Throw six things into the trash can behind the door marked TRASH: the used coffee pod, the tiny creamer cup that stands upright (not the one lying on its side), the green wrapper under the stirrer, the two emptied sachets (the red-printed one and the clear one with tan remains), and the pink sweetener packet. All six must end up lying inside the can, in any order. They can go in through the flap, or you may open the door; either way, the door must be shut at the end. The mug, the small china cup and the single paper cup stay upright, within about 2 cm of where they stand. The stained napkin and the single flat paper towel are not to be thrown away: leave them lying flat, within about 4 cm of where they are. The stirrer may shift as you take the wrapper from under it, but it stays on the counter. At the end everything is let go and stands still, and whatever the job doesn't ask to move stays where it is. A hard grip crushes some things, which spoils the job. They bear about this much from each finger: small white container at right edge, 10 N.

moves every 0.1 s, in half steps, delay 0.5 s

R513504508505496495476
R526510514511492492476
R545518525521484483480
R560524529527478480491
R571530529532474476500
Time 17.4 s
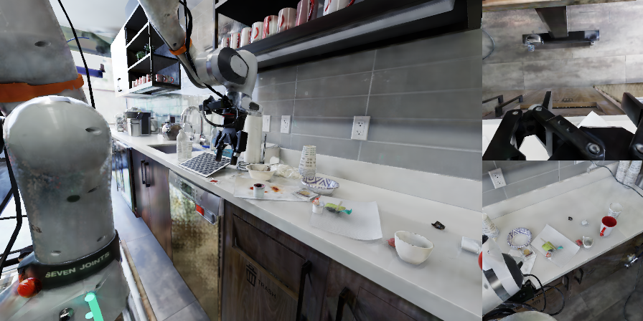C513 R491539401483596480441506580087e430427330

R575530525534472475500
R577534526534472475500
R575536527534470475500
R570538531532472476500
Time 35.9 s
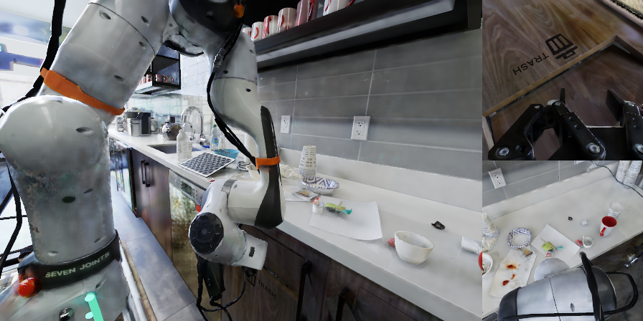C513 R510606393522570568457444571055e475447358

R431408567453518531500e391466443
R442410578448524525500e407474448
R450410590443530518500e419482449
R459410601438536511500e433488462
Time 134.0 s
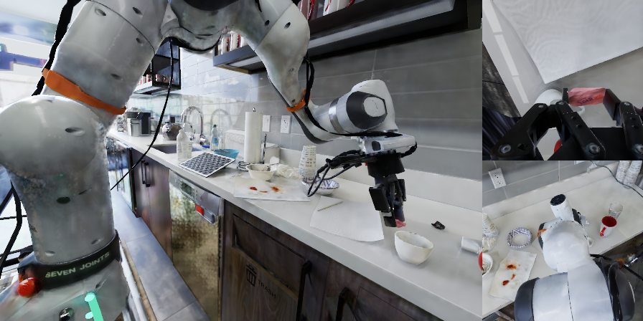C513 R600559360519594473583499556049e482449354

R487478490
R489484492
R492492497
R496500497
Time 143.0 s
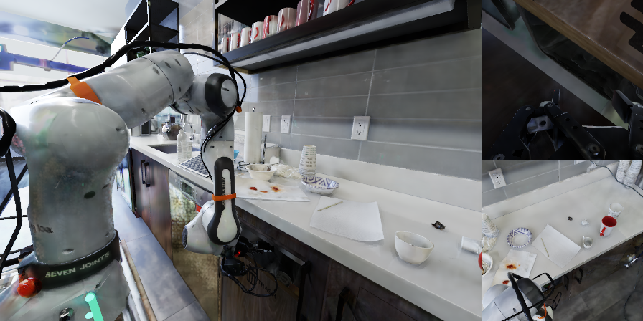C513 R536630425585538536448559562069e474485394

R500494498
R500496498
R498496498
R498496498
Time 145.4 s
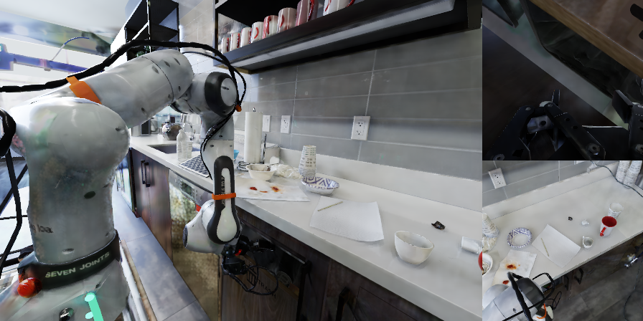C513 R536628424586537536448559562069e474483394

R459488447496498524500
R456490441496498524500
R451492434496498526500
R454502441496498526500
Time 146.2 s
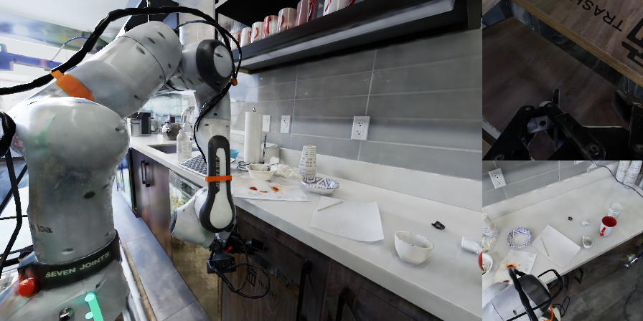C513 R526620407579552532440556557069e471467387

R421448419485506536500
R434408444483506534500
R449374464481504532500
R467396475487502522500
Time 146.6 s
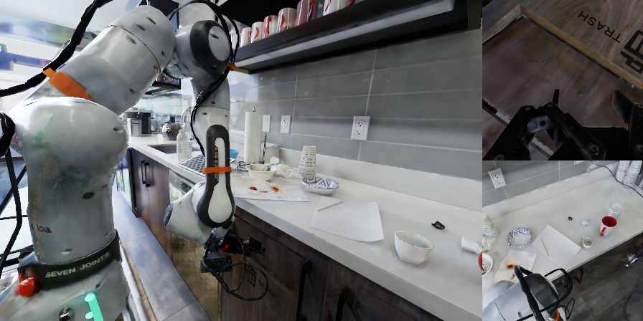C513 R521616399575558530436554555069e470459381

R475434480492500515500
R477478478494500511500
R476514474492502511500
R479530477490502511500
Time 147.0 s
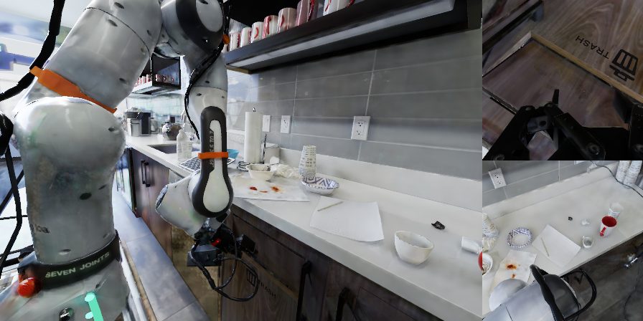C513 R514607391568570523432549554069e465447370

R483534479490502511500
R488530484493500509500
R493524491495500507500
R498516500
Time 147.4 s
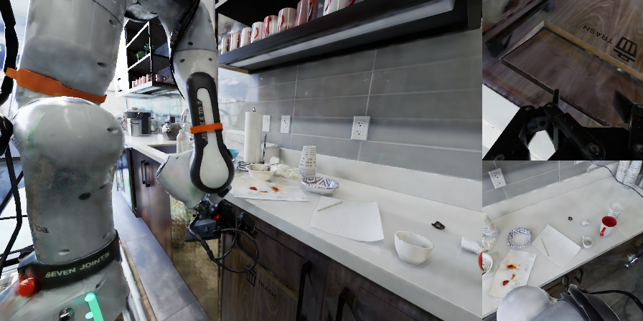C513 R512594391566571523431547554069e458437357

R501508508
R504502511
R503500509
R501498504
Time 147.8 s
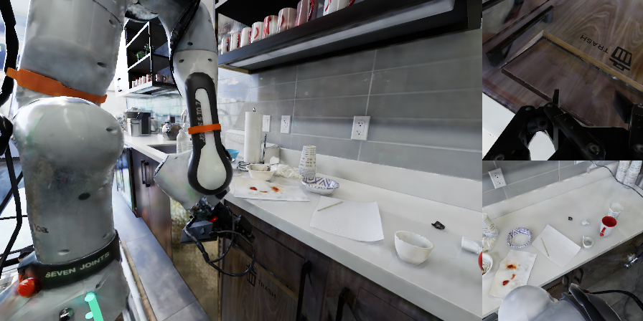C513 R510597388564574520429547553069e458437358

hold
hold
hold
hold
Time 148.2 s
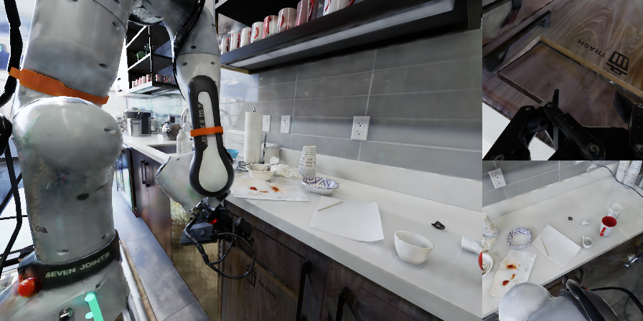C513 R511599388563575520429546553069e459438359

hold
hold
hold
hold
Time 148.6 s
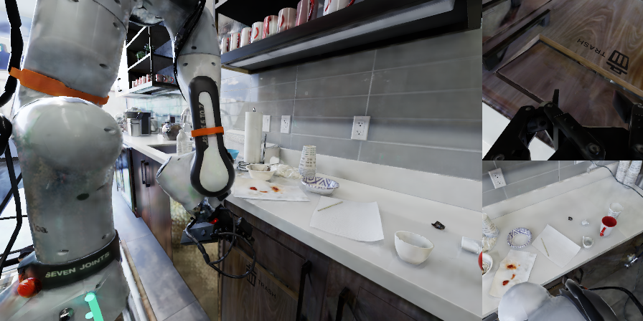C513 R511599389563575520429546552069e460438359

hold
hold
hold
hold
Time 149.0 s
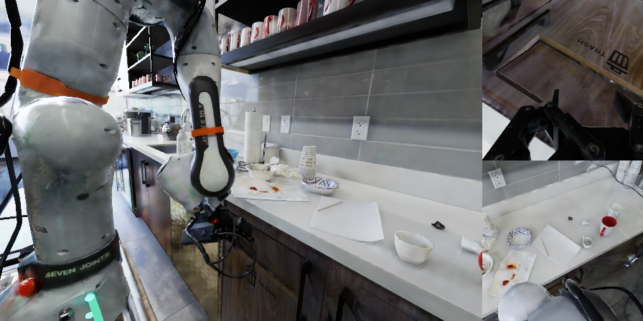C513 R511599389563575520429546552069e460438359

hold
hold
hold
hold
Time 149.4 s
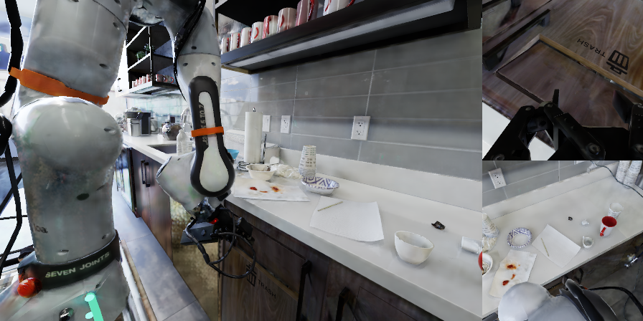C513 R511599389563575520429546552069e460438359

done
